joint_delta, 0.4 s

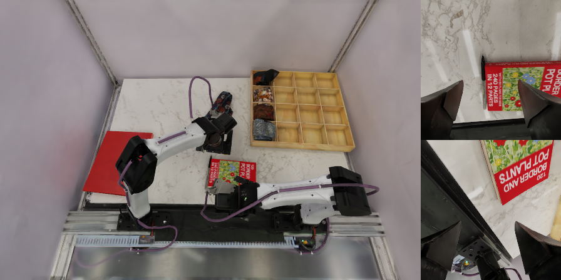R joints 87 83 53 -59 27 18, 75 -104 82, 45 1 -89, 83 -36 42, 83. L joints -49 106 82 -48 -16 -39, 273 25 95, 39 -5 -92, -14 -99 0, 84. Camera -165 13 955, 49 3 -87, 1 -100 -3

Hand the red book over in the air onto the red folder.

R555593572477570438501 L503555550488495458501
